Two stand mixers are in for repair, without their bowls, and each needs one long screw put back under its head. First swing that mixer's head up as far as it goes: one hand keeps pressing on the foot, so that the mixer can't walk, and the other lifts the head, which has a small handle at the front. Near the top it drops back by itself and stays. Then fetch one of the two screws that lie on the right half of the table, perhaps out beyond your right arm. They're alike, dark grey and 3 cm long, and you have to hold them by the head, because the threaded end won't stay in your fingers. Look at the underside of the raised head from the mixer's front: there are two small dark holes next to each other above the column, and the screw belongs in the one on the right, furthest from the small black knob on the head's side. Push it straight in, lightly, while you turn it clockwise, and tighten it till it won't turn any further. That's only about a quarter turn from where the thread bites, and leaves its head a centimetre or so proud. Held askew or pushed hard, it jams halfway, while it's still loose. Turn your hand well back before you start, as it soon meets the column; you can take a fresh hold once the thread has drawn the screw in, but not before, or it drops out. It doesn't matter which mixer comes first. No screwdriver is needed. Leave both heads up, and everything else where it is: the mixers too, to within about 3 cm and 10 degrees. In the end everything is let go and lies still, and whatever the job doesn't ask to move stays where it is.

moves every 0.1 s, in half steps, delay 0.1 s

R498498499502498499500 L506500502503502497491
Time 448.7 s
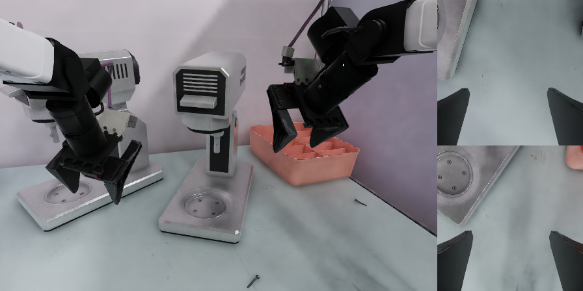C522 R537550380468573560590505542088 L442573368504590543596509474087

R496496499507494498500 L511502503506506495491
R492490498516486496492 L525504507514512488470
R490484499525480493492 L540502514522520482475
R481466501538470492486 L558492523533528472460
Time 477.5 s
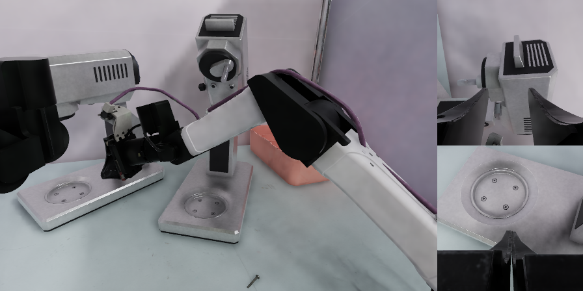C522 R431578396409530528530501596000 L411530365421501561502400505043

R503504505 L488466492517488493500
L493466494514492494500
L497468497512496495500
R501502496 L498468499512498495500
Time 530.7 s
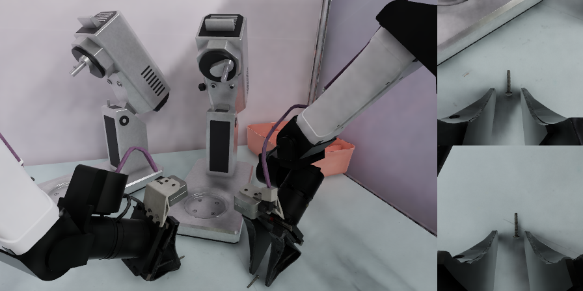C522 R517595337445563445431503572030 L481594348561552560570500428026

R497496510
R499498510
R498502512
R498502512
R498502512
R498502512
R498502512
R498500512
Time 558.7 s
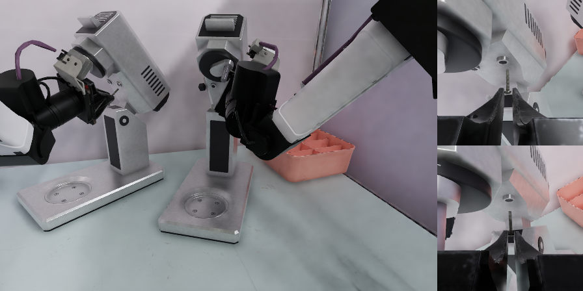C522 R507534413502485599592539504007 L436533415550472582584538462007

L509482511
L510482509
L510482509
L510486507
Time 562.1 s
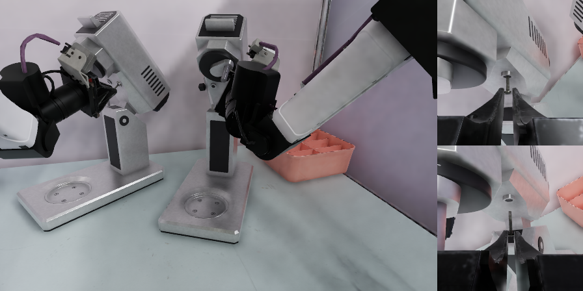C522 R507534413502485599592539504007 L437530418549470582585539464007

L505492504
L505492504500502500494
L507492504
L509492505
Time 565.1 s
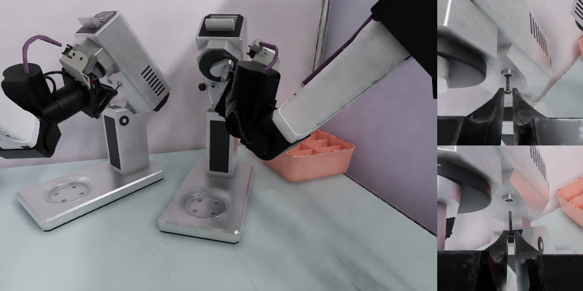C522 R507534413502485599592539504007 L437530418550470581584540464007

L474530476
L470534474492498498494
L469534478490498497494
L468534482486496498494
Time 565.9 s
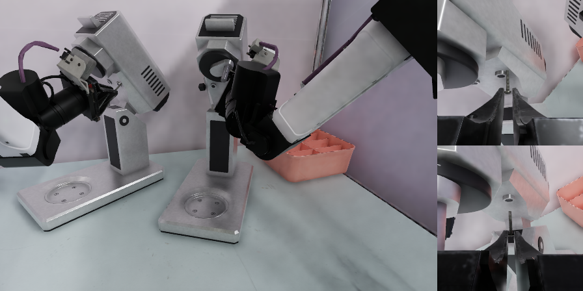C522 R507534413502485599592539504007 L438530415551466579583543464007

L473520498484496497494
L473520498484496497494
L473520498484496497494
L473520498484496497494
L473520498484496497494
L473520498485496495494
L477522499487496496494
L482528499489498497494
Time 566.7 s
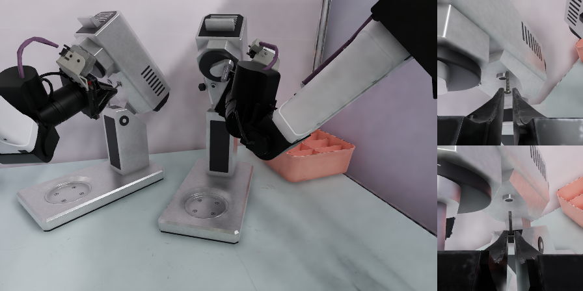C522 R507534413502485599592539504007 L438529415551467579583542464007

L485530502489498497494
L493524502492500498494
L499512502
L504506501
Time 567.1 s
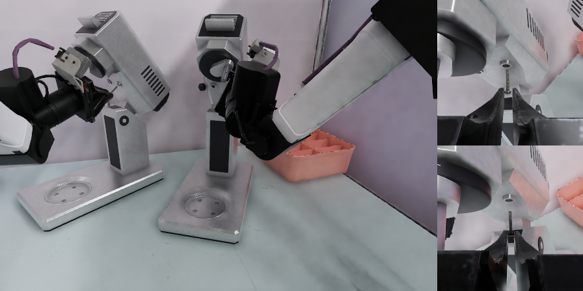C522 R507534413502485599592539504007 L436532415550470582584539463007

L504504501
L504504501
L504504501
L502504501
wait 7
L500504500
L499504502
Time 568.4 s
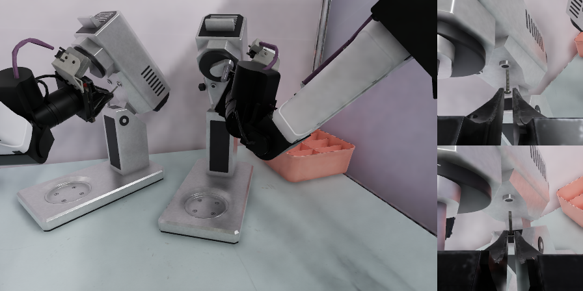C522 R507534413502485599592539504007 L436532415550470581584539462007

L501506502
L499506502
L499506502
L499506502
L499504502
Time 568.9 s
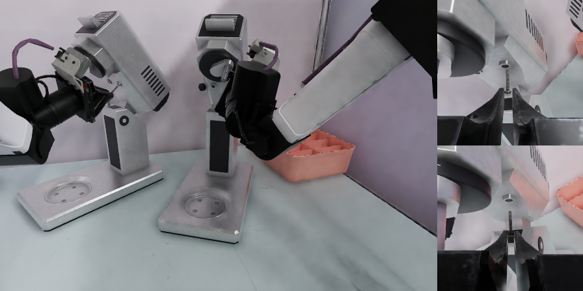C522 R507534413502485599592539504007 L436532415550470581584539462007

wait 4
L502498501
L504498501
L508494502
L510494503
L508490507
L510488509
L512486510
L514484510
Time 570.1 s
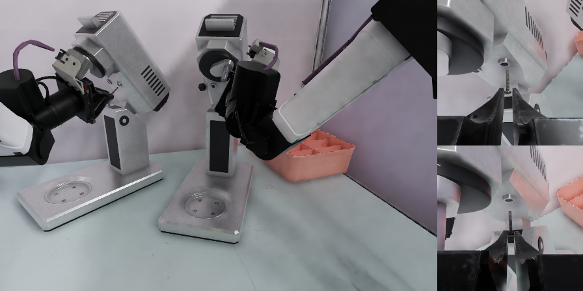C522 R507534413502485599592539504007 L436532415550470581584539462007

L512488510
L510490509
L506490508
L506490508
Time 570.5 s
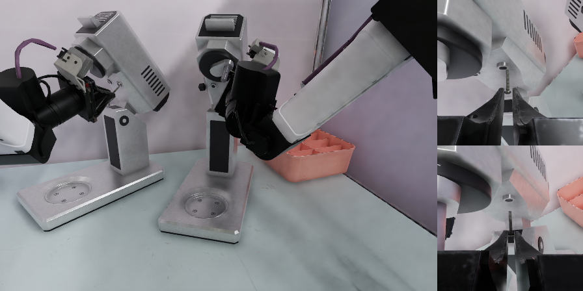C522 R507534413502485599592539504007 L437532415551470581584539462007

L506490508
L504490507
L503494505
hold
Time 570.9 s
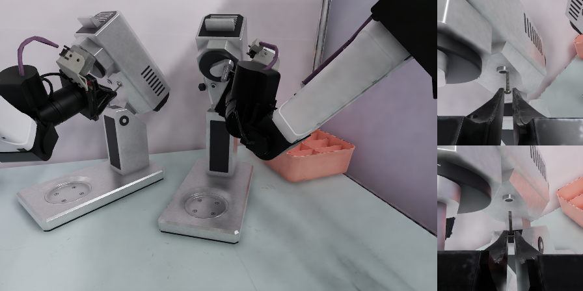C522 R507534413502485599592539504007 L438531416550470581584538462007

hold
hold
hold
L501496498
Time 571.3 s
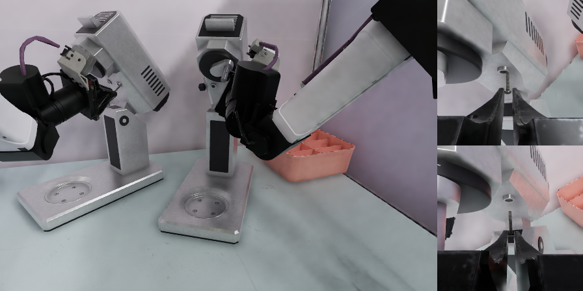C522 R507534413502485599592539504007 L437531417550471582584538463007

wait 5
L501496498
L501494498
L502490499
L502488499504500501494
L502486501
L502484501
L502482501
L502482501504500501494
L502482501
L502482501506500502494
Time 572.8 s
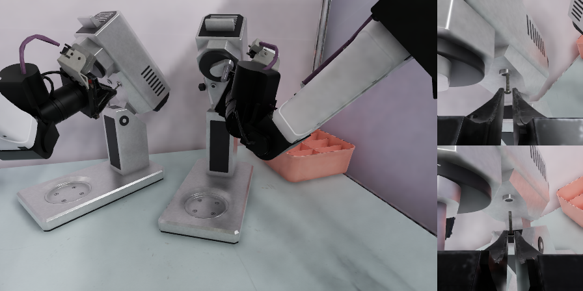C522 R507534413502485599592539504007 L437530417550470582584539463007

L504484501
L504486501
L505488504500500500494
L507490504
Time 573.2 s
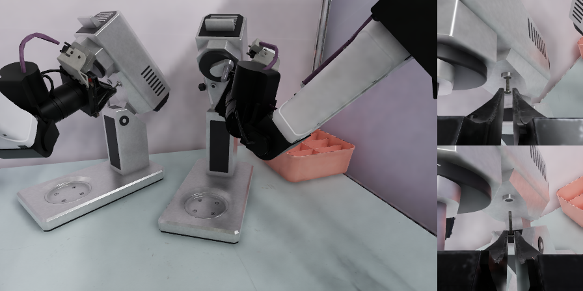C522 R507534413502485599592539504007 L437529417550469581584540464007

L508492507498500499494
L509492505
L510490503
L508490502
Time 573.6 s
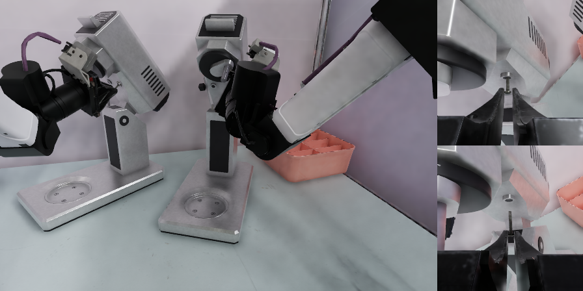C522 R507534413502485599592539504007 L437530418549471582584539463007

L506490500
L506488500
L506490500
L506490500
L506490500
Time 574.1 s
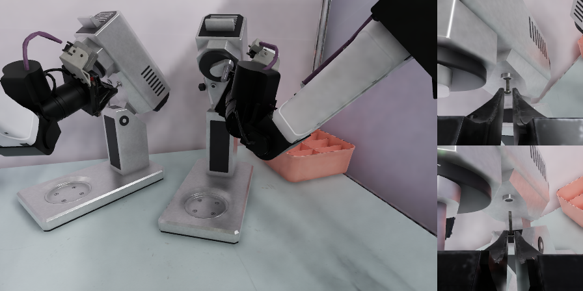C522 R507534413502485599592539504007 L438529418549471582585539463007

L505492497
L505492497
L505492497
L505492497
L505492497
L505492497
L505492497
L502492499
L502492499
L502492499
L502492499
L502492499
L502492499
L502492499
L502492499
L502494499
L501494498
L501494498
L502492501
L502492501
L502492501
L502492501
L502492501
L502492501
L502492501
L502492501
L502492501
L502492501
L502494501501502498494
L502494501
L502496501499504498494
L500496500499504496494
L500498500497506495494
L500500500495508494494
L500500500494510492494
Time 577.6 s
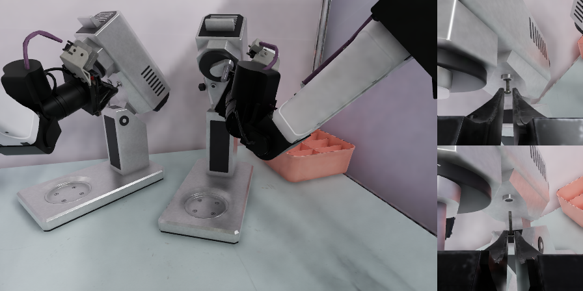C522 R507534413502485599592539504007 L438529418549471582585538463007

L500502500495510490494
L502500501495510490494
L501500502496508493494
L503498503499508496494
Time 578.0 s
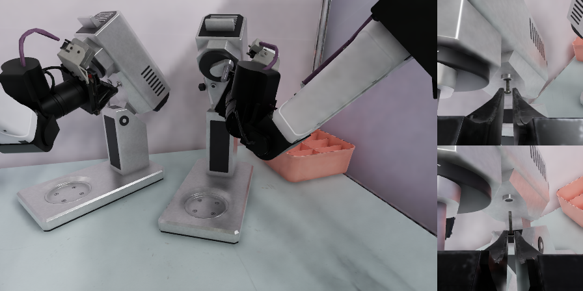C522 R507534413502485599592539504007 L438529418550472582585534460007

L503498503501506496494
L503498503
L503498503
L503498503
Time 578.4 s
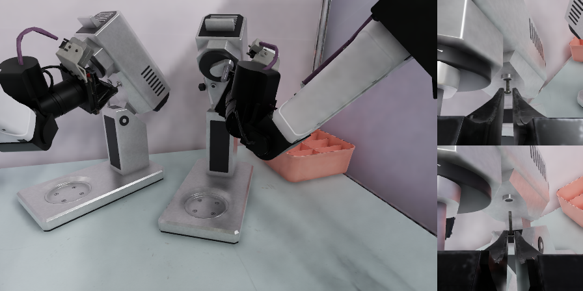C522 R507534413502485599592539504007 L438529418551473581584533458007

L503498503
L503498503
L503498503
L503498503
L503498503
R502500501 L504498501504500499494
R504500501 L504498501508498502494
R505500504 L504496499514492508494
R508498507 L507496498521486515494
R510496509 L509496497525480520494
R507494511 L509498497530474524494
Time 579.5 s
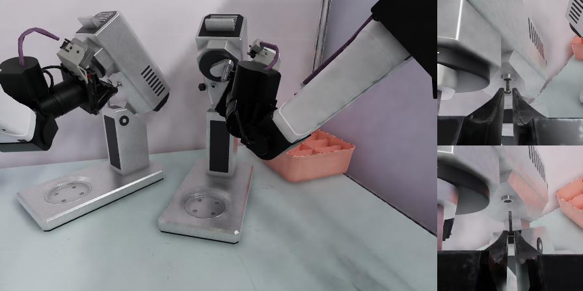C522 R508534413503485599592539503007 L438529418551473581584538460007

R503492511 L509496497532470526494
R499490510 L509496497532468526494
R497486511 L509496497530468526494
R496484513 L509496497530468526494
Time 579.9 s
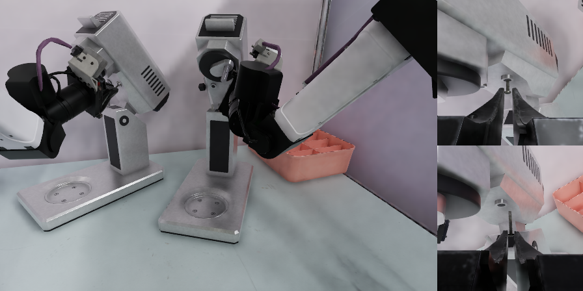C522 R510535415504485599592538502007 L438530418546469583581552474007

R496480513 L507496496525474520494
R494478513 L507496496522478517494
R493480508 L506496495518486510494
R494482507 L506496493515490506494
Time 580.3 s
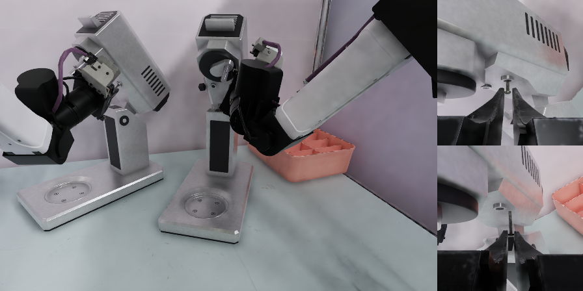C522 R510534416504485599593538502007 L439530419541467585578561487007

R494484507 L506496493511494503494
R494484505 L506496493510494501494
R494482505 L506496495510496501494
R494484505 L506496495510496501494
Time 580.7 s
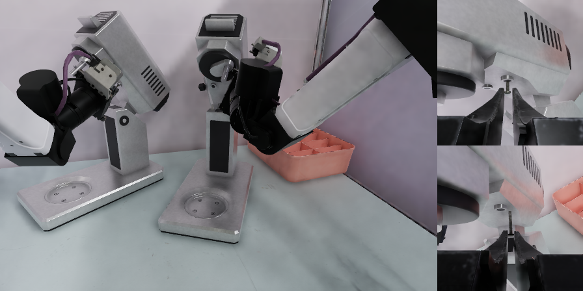C522 R510534416503485599593538502007 L439530419540466585577563489007

R495488503 L506496495510496501494
R498494501 L506496495510496501494
R500498500 L506496493510496501494
L506496493510496501494
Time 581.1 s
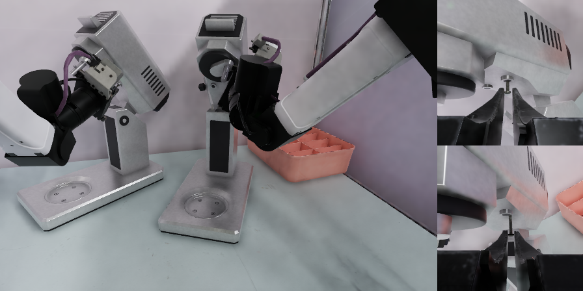C522 R509532417502485599592539504007 L439530419540466585577563489007

L506496495508496500494
R502496499 L506496495512494502494
R502494501 L507496496513492504494
R502492501 L507496496520486510494
R502488501 L507496496525480516494
R500484500503500503494 L507496496530476519494
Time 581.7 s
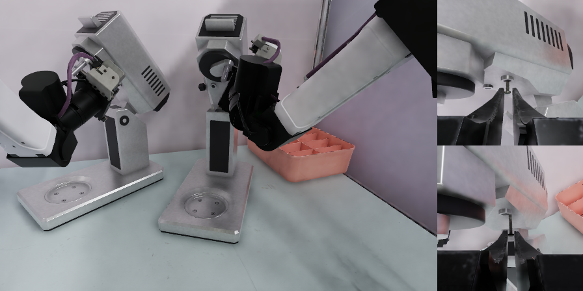C522 R509533417502485599592538503007 L439530419539465585575565493007

R500482500 L508496494530474524494
R499482502 L506496493532472526494
R498482501 L506498493532470526494
R499482502 L506496493532472526494
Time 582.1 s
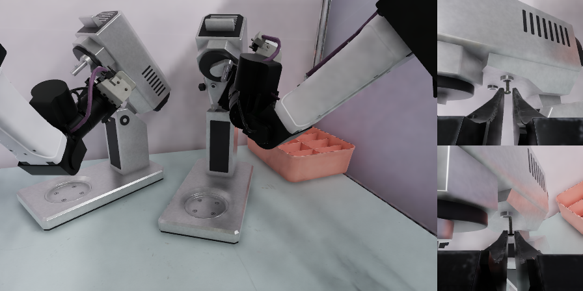C522 R509531417502485599592539504007 L439530419533460585568573507007

R499484502503500503494 L506498493530472526494
R501490502 L504496495525478522494
R501490504502500501494 L505494497520484518494
R502492507 L505494497515490513494
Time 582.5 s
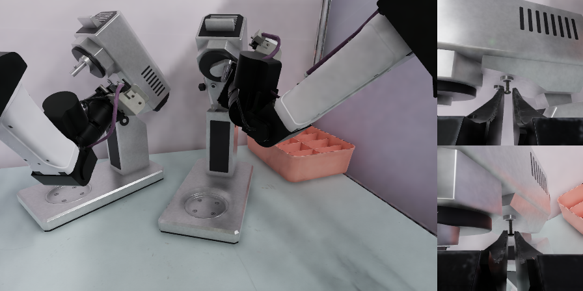C522 R508531417502484599592539504007 L439531419527454585559578523007

R504492507500500500494 L505494497512496510494
R505492506 L505494497510498507494
R505492504 L505494497509500505494
R503494503 L505494497510502503494
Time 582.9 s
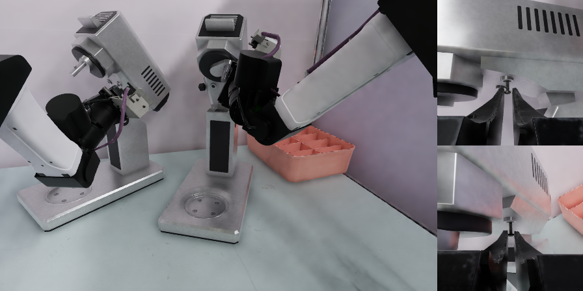C522 R508530418501485599592538505007 L439531419526453585555579527007

R503494503 L505494497508502502494
R503494503 L505494497508502502494
R503494503 L505494497508502502494
R503494503 L505494497508502502494
R503494503 L505494497508502502494
R502496501 L503496497506502502494
R502498501 L501498496
R501502498500500500494 L499500496504500501494
R499504496 L497504497
R497508495 L495508496502500501494
R498510493498500499494 L493510496500500500494
R496512493 L493512496498498499494
R495514490 L491514495
R497514491 L491514495
R497514491 L491516495
R497514491 L491514495
R497514491 L491514495
R497514491 L491514495
R497514491 L491514495
R498514493 L491514495
R500514494 L491514495
R499512496 L491514495
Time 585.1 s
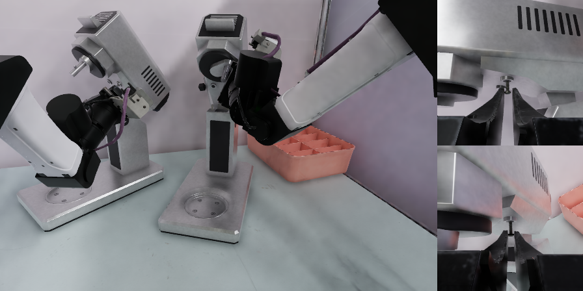C522 R508530418501485599592539505007 L439531419525453585555579528007

R499512496 L491514495
R499508498 L491516495
R496504499 L491514495
R494502498 L491514495
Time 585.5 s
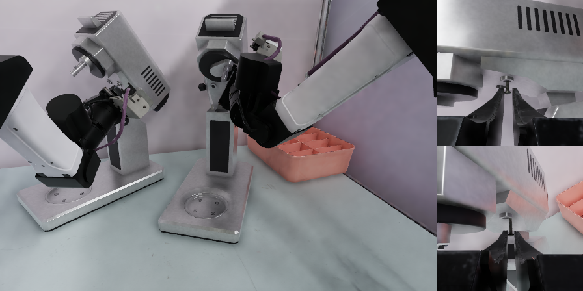C522 R509532418502485599592539503007 L439531419525453585555579528007

R496502499 L491514495
R496502499 L491514495
L491514495
L491514495
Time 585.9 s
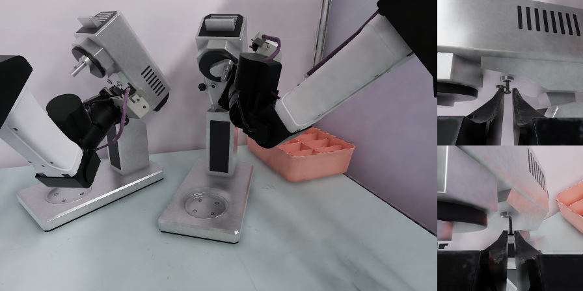C522 R509532417502486599592539504007 L439531419525453585555579528007

R497504497 L491514495
R498506493 L489516495
R497508489501500498494 L490516493
R498510487 L490516493
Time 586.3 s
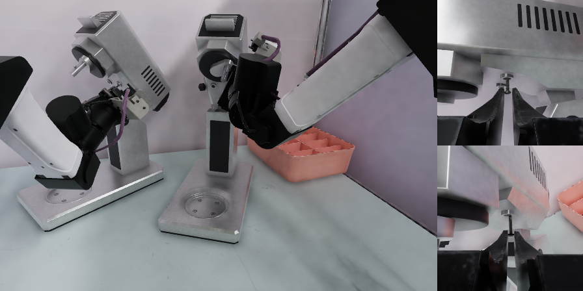C522 R508532417502486599592539504007 L439531418525453584555579528007

R498506487502504499494 L489514497
R500504487 L486516498
R502502492 L485514500
R503506497 L485514502
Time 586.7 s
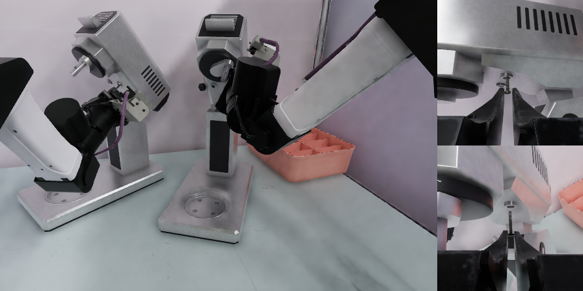C522 R507533414502485599592539504007 L440532417526452584555579528007

R504506501 L483512501
R504506501 L482512503
R504508501 L485512502
R502508501 L491508503
